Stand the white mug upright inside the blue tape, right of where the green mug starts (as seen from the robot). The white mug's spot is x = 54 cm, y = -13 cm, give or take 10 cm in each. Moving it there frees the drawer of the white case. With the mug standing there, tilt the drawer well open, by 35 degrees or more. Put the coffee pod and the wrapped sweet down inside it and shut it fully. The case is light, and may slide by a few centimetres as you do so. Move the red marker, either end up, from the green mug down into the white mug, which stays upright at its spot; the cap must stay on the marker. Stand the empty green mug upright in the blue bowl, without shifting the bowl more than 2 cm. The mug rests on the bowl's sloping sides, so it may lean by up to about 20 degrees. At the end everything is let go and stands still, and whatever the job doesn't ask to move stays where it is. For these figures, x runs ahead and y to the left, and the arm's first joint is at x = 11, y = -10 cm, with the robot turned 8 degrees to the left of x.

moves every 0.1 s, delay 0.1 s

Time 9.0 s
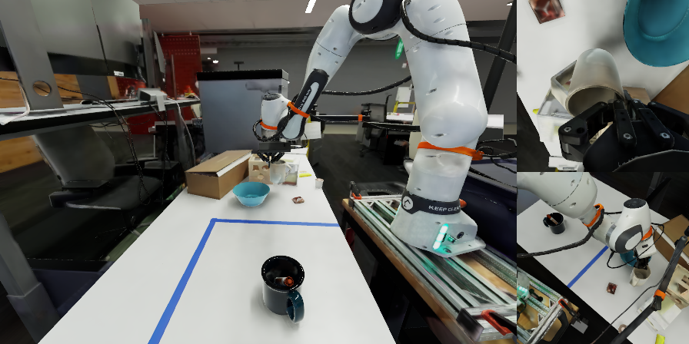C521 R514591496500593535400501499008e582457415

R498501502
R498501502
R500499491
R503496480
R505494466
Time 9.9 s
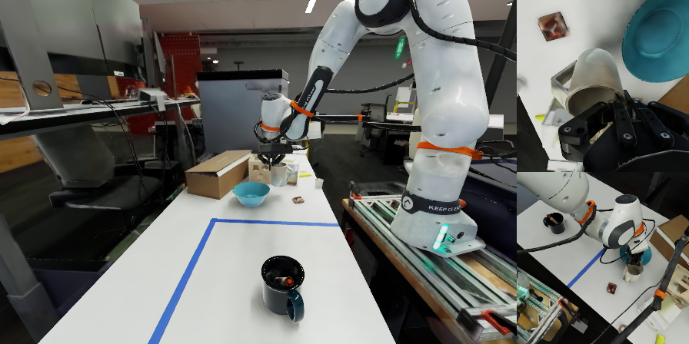C521 R515591483501594534400501497008e583453410

R509487448502502501493
R508489461502502501493
R507490460502502501493
R506491459502502501493
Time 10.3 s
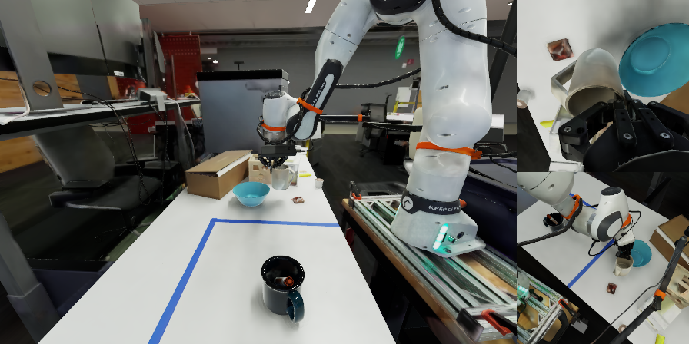C521 R515589471500594534400501497008e586449404

R505492453502502501493
R504492463502502501492
R503492461503502500492
R502493460503503500493
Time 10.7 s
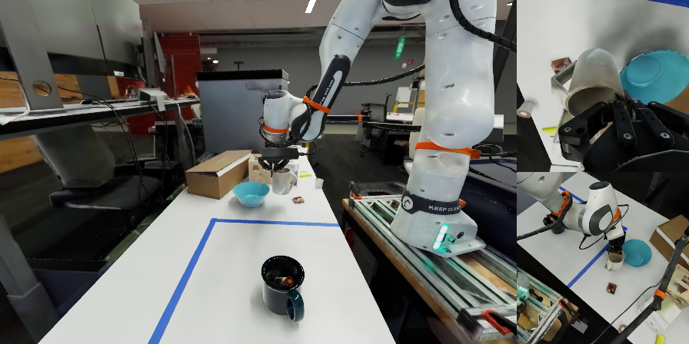C521 R515589459499594534400501497008e588447400

R501494455503503500493
R502494465502502501493
R501494464503502501493
R500495463503502501493
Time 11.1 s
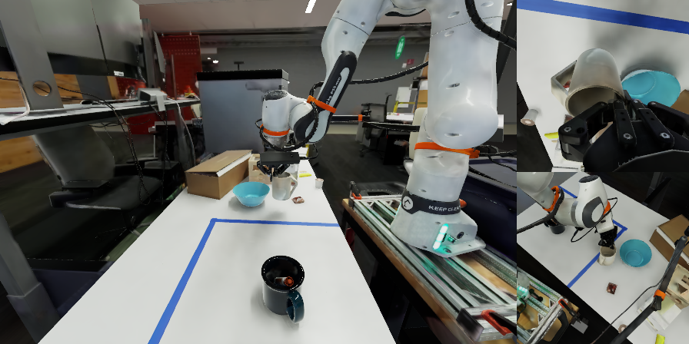C521 R514589447500594533400501497008e589446396

R499496457503502501492
R499496466503502501492
R498497465503502501493
R497498465503503501492
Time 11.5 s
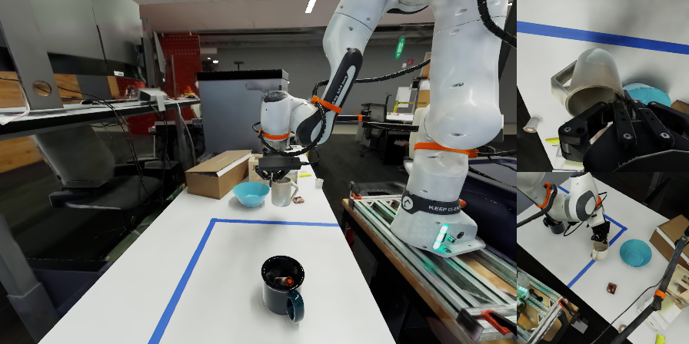C521 R512590436500594534400501497008e589445393

R496499459503503501493
R497498469503502501493
R495500467503502501493
R494501466503502501493
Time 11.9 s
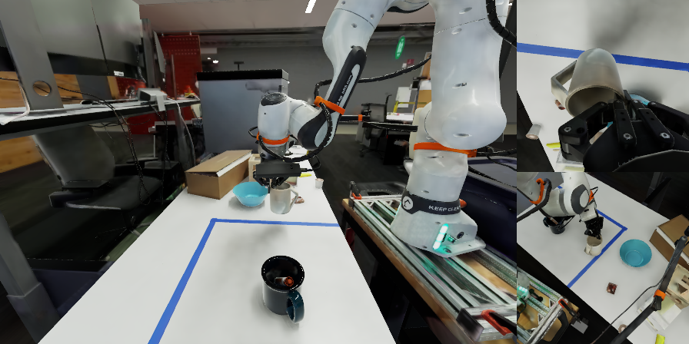C521 R510591425500594534400501497008e588445391

R492504460502502501493
R494504469502502501493
R493507468502502501492
R491510466502503501493
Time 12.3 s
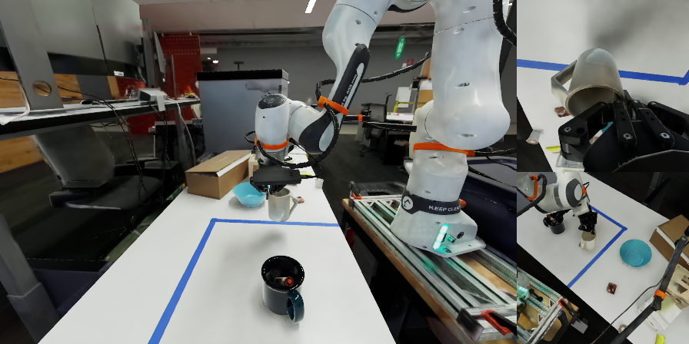C521 R508592414500594534400501496008e587445388

R487513461502503501493
R488511470502503501493
R485515471502502501492
R483520472502502501493
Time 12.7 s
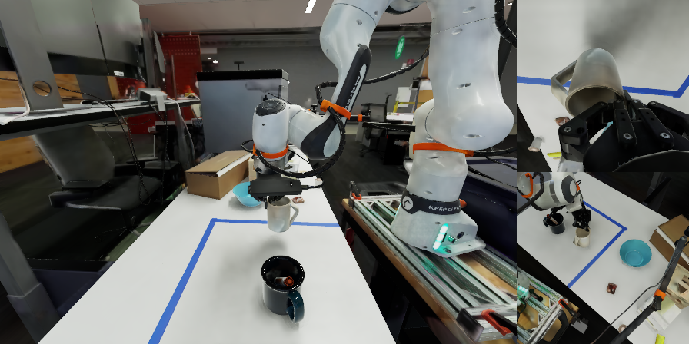C521 R506596403500594534400501497008e583447387

R481525470503502501493
R484531477503502501493
R487535486503502501493
R490532496502502501493
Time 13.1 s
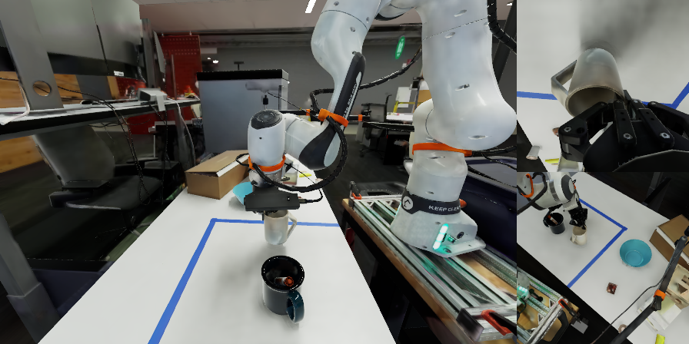C521 R504603395500594534400501497008e576450387

R492527501502502501493
R491517503502502502493
R491509502502502503493
R491504501501502503529
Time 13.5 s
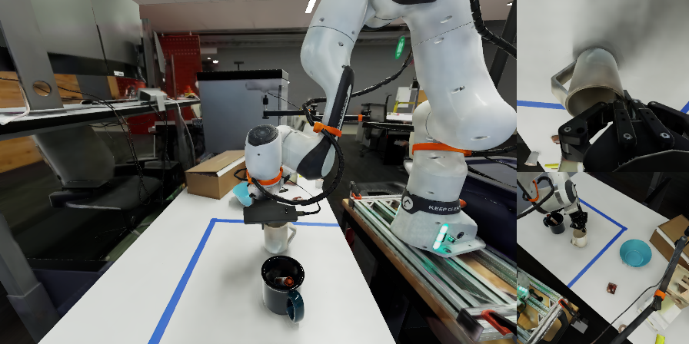C521 R504609396502594535400503498008e571454388

R492502500501501503529
R493502500501501503527
R495503499501501503518
R497503499501501502509
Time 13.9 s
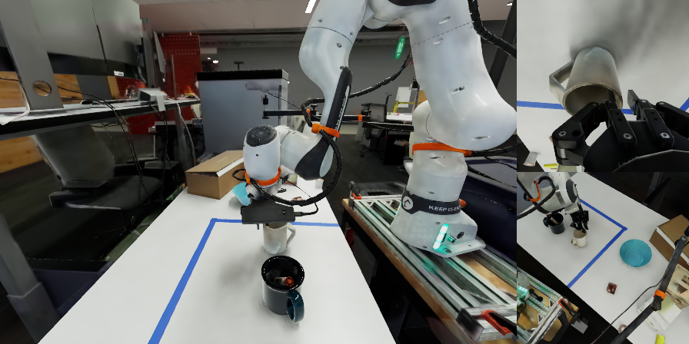C521 R502608396501593536400501498035e570454388

R498504498
R499504498
R499503499
R499503500
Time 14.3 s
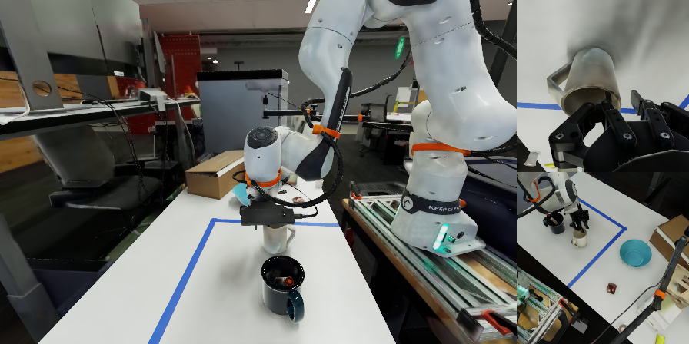C521 R502609396500593536400500499036e570455387

hold
hold
hold
R500488495
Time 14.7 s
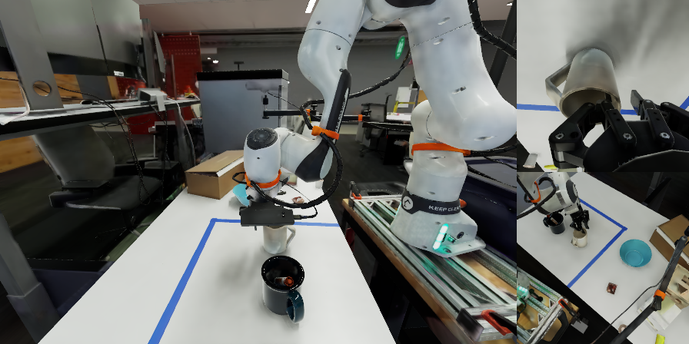C521 R501609396500593536400500499036e570454387

R501477491
R501459487500500500517
R504442485500500499517
R508425488501499498540
R513415492502499498540
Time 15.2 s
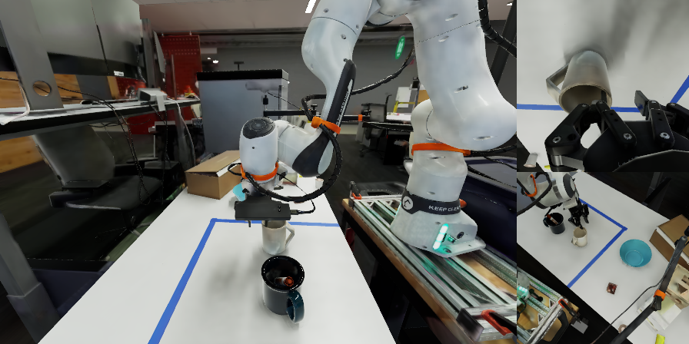C521 R497599391498594534400498500056e576451385

R518435498502498497532
R521458502502498497523
R523482504501499496514
R522495504500499495506
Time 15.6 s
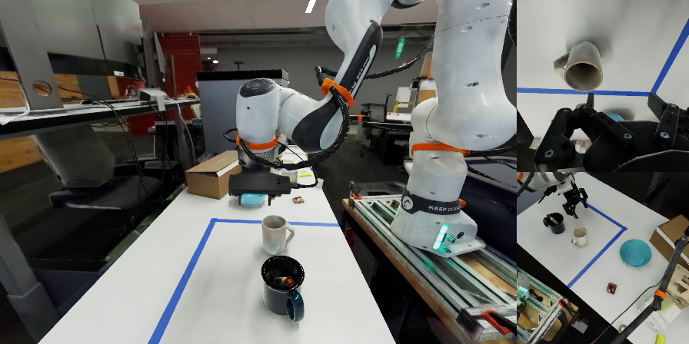C521 R497583389496593536400496499089e587445381

R519499503500499495500
R516498503500499495500
R512496503500499497500
R508495502
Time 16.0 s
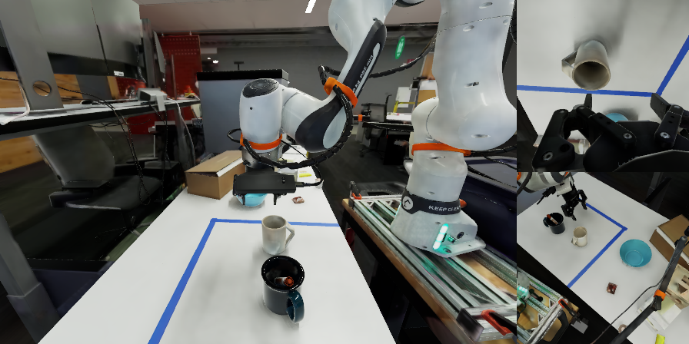C521 R501584390500594535400500499088e589444381

R504495501
R502496500
hold
hold
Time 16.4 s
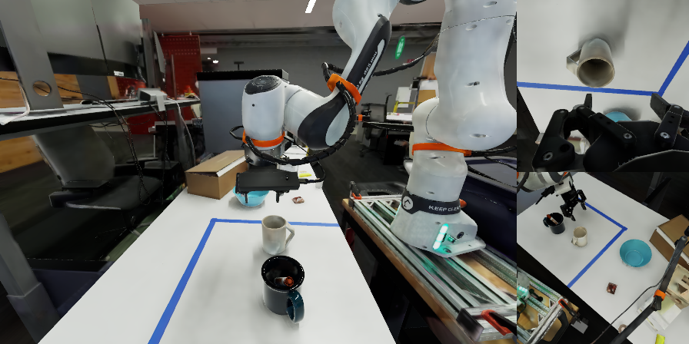C521 R502582390500593536400500498088e590443381

hold
R499502500
R499502500
R499502500
R499502500
R499502500
R499502500
R499502500
R499503502499501500500e496501502
R498506509498502499500e493502504
R498511520495503497500e489504508
R497517533492504496500e484506512
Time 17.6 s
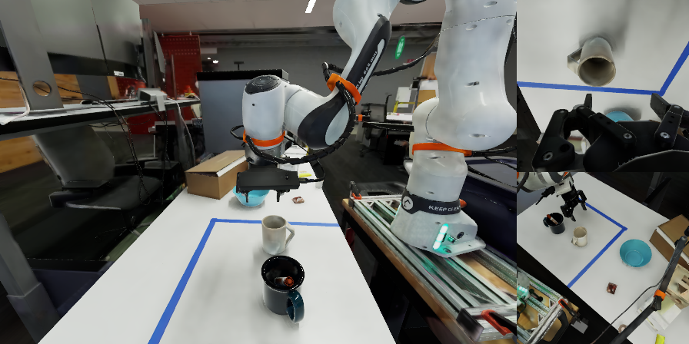C521 R503583392502594535400502500088e590444382

R495522548490505497500e479509516
R494526562489505498500e474512519
R495529574489506499500e471514521
R499530586491506500500e469517521
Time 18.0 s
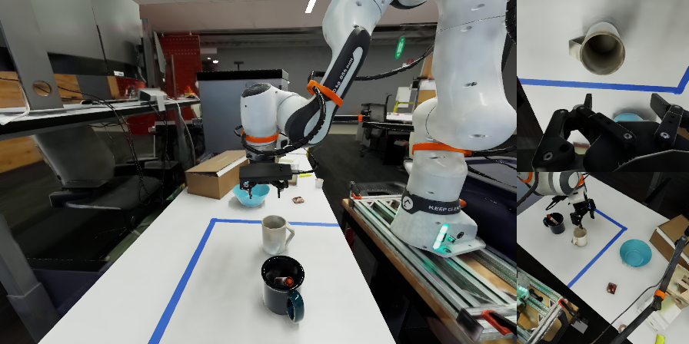C521 R505589410508597524400506507088e586446387

R504529597494507501500e468518521
R511525609497507502500e468519519
R520520618501506503500e469520518
R528513624505506503500e471520516
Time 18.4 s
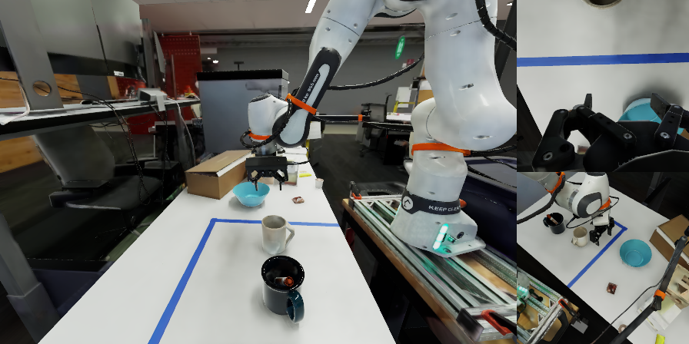C521 R512596442509598516402506516088e580449393

R536504625508505503500e473519513
R541495622511504502500e475519511
R543487614514502501500e477517508
R542481602515501499500e479516505
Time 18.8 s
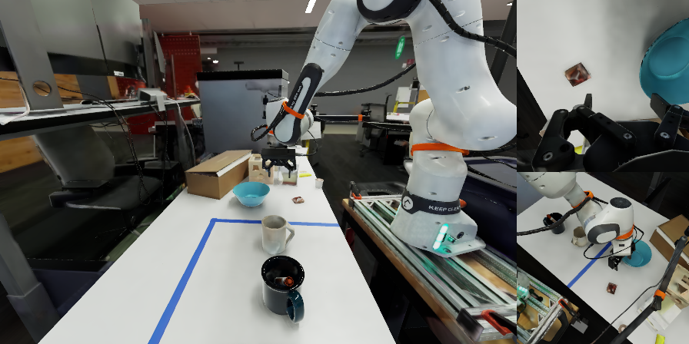C521 R528596480508597522403502524088e575454398

R537478586514500498500e481514502
R528479568512499498500e483512500
R515483547510499498500e485510498
R503489528507498499500e488508497
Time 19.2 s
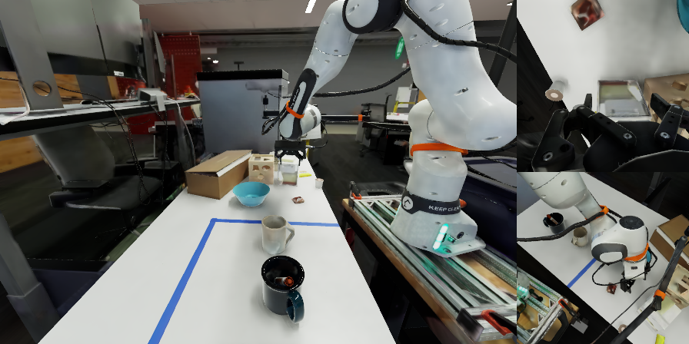C521 R542591502510594532404501527088e572456401

R494493515505498499500
R491495509504498500500
R491495508504498500500
R492495508504498500500
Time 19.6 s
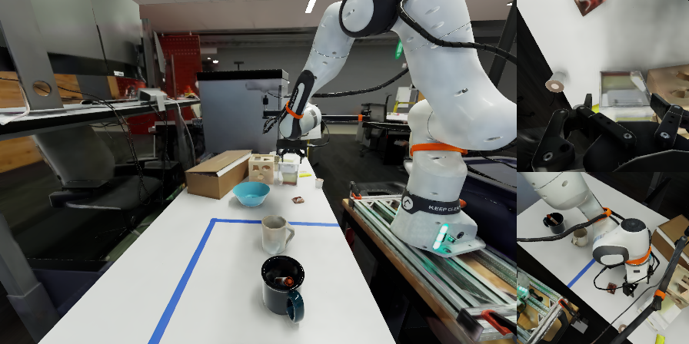C521 R542590503510594533404501527088e571457400

R493494509504498500500
R494495507503498500500
R496497505
R498499503
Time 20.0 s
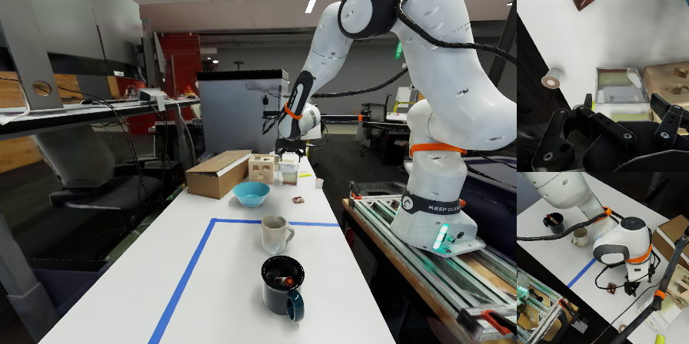C521 R540589505509593536403500525088e570457400

R500500501
hold
hold
hold
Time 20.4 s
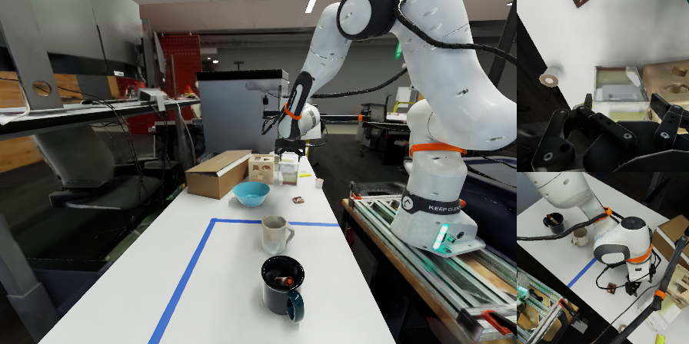C521 R540589506509593537403500525088e569458400

hold
R499507505499500500496
R497515510498500500500
R496525518497501501490
R495532525496501501494
R497529524497501500495
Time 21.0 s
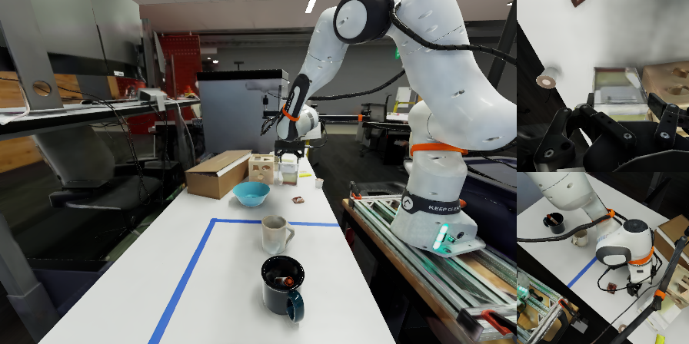C521 R540593508509593535403500525077e567461403

R498524521
R498518516
R497515513
R496510508
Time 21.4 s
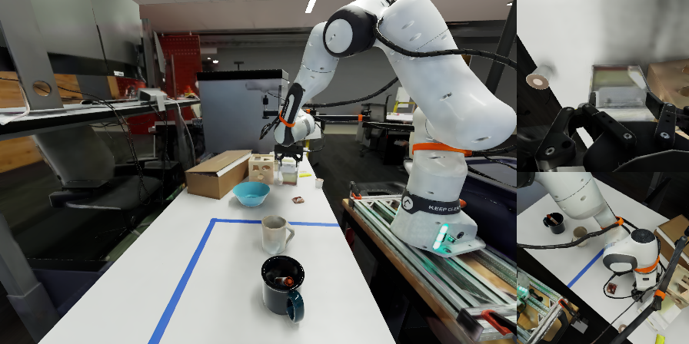C521 R540599514510593534403501525078e565466409

R497507505
R497504503
R497503501
R497503501499500502460
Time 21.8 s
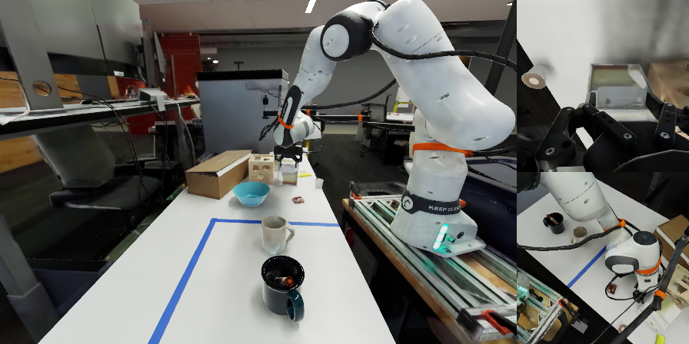C521 R540600515510593534403501525078e564467410

R498503500498500501460
R499503500499500501460
R499501500499500501460
R499501499499500500460
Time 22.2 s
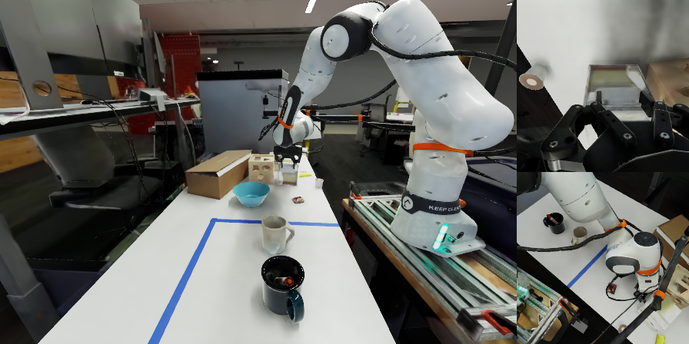C521 R540600516509594534403500525061e564467411

R499501499499500500460
R500501498499500500460
R500501498
R500501498
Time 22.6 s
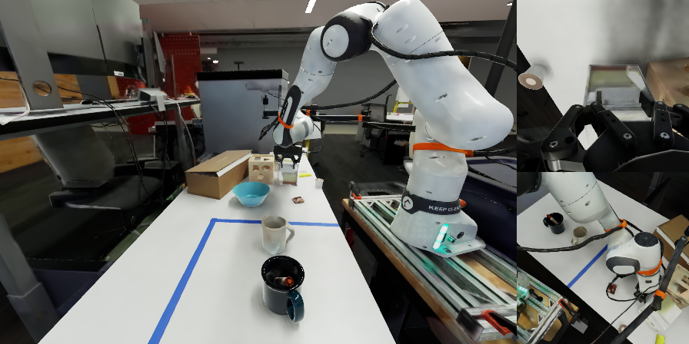C521 R540600516509594534403500525061e564467411

R500501497
R500501497
R500501497500500500490
R500501496
R499501494503500499490
R499501492505500499490
R498502490508500498490
R498502488510500497490
R499502487513501497490
R500503487515502496490
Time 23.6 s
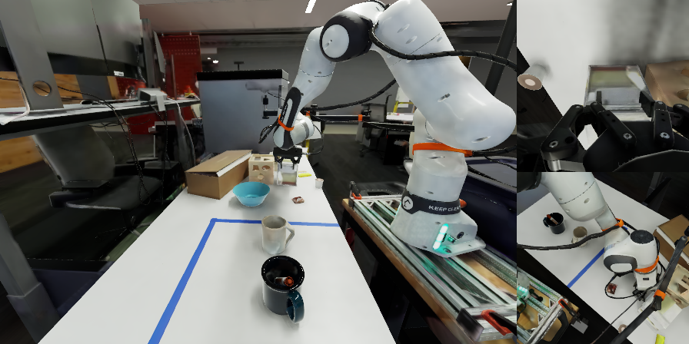C521 R538601513510592538403500524061e561468407

R500503486516502496490
R500504486517502496490
R501505485518501495490
R501505485519501495490
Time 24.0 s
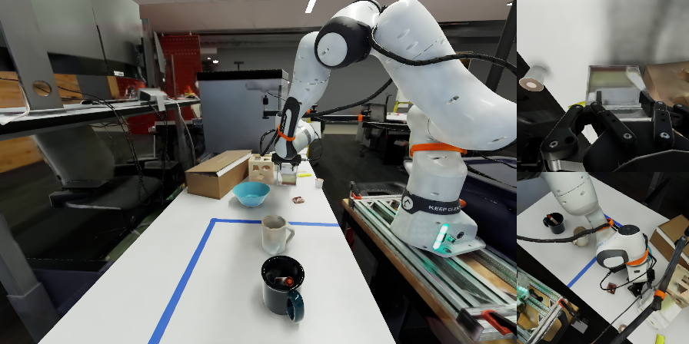C521 R537602510512586550403500524061e554473397

R501506484518501495490
R501507484517501496490
R501508483514501496490
R501508483512501497490
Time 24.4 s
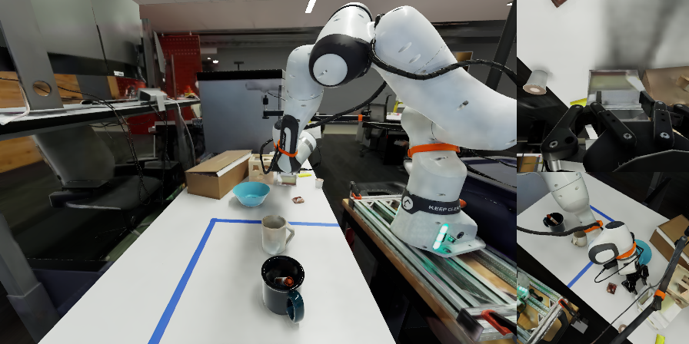C521 R536605503515579560403501524061e546481385

R501507484509501498490
R501505485508501499490
R501503485506501500490
R500502484505501500490
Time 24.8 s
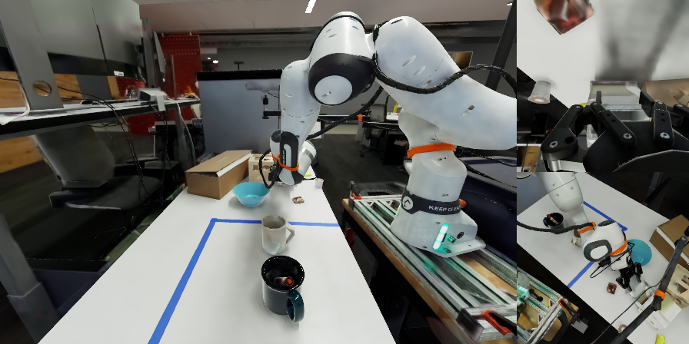C521 R535610497517575563403502525061e542488376

R499501485504501501490
R498500486504500501490
R498496491503500501490
R498493495503500502490
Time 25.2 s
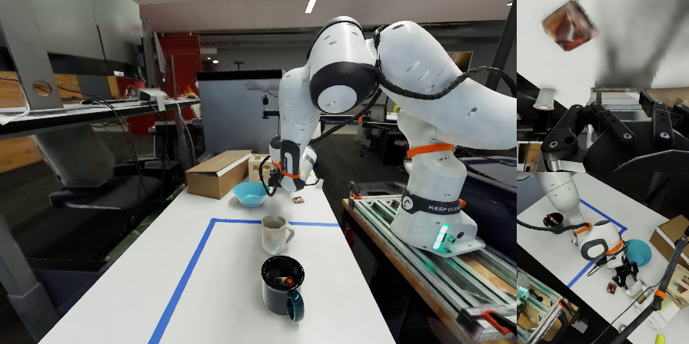C521 R535613493518575564403503525061e541491372

R498491498503500502514
R498491499503500502512
R498490499503500502512
R498489500503500502507
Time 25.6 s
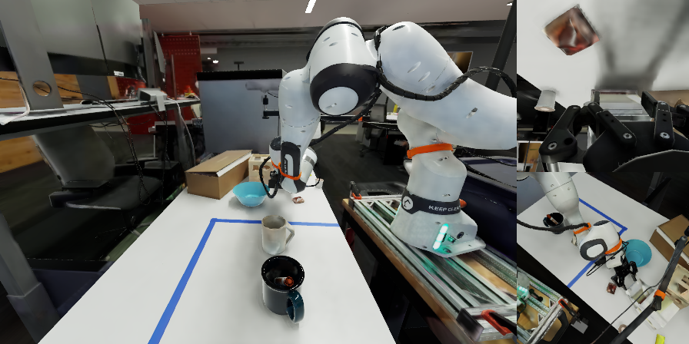C521 R535614492519575564403503525073e541492371

R496488502503500503500
R496488503503500502500
R498490503503500502500
R499494502
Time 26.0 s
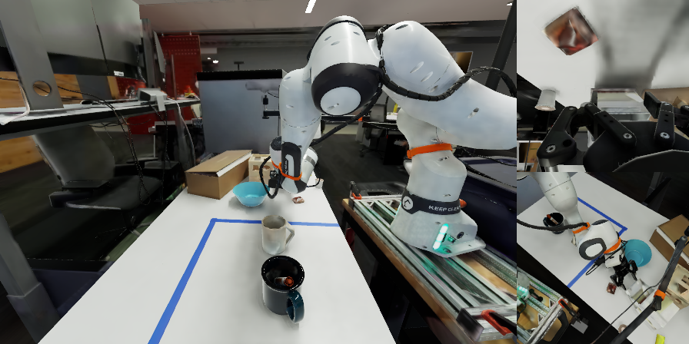C521 R534611492517574566403501525073e542491370

R500497501
hold
hold
R497497492
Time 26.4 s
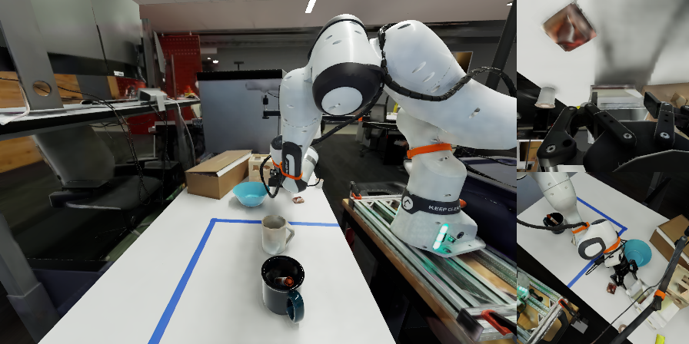C521 R534610492517573566403500525073e542491368

R495494483
R506484484497501500500
R519475487493503501500
R532472496490505502494
R540472501487505503494
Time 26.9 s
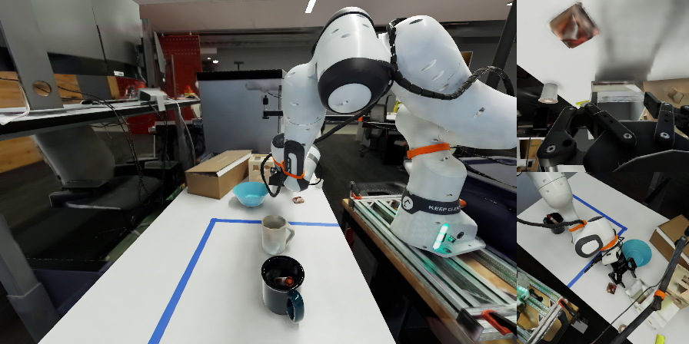C521 R537605490517572567404498527072e544486367

R540476503485504503500
R540483505483503504500
R539488507483502504500
R537492508484502505500
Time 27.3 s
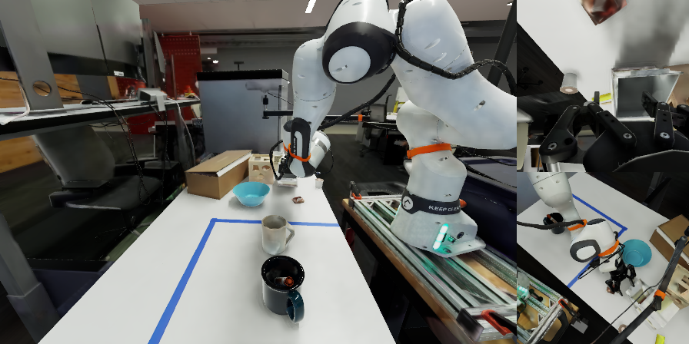C521 R551598494520578559405499533067e551474376

R536498510484501505495
R535503512485501505495
R532507512486501505500
R530513514487500506500
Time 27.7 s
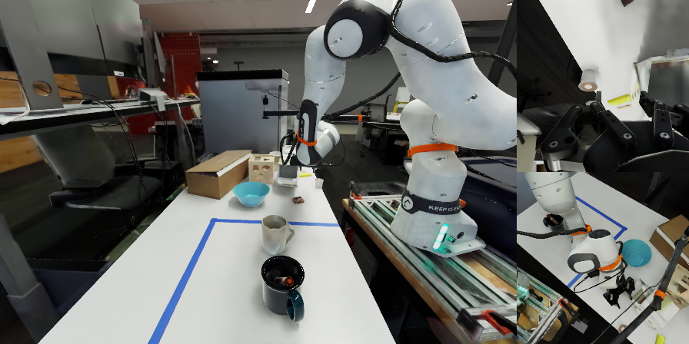C521 R565599499520585549407500538061e559465391

R527516515487500506500
R522516518489500506500
R512509518492499505500
R507508517494498504500
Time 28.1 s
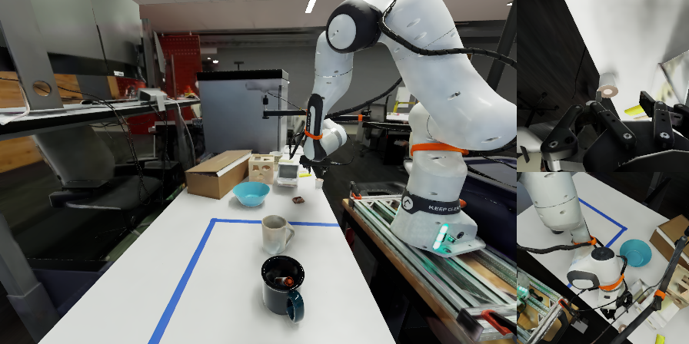C521 R576605502519590540409501542061e567462406

R504508514494498504500
R503510512494498503500
R504509512495498502500
R504507512495497502500
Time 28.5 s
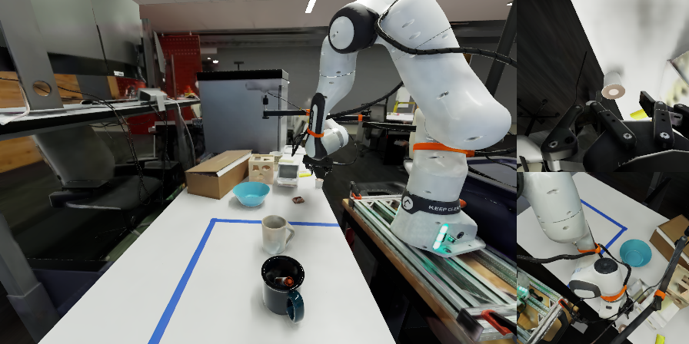C521 R579608505517592536410500543061e571462414

R503506510496497501500
R503505509496497501500
R502505509496498501500
R502505509496498501500
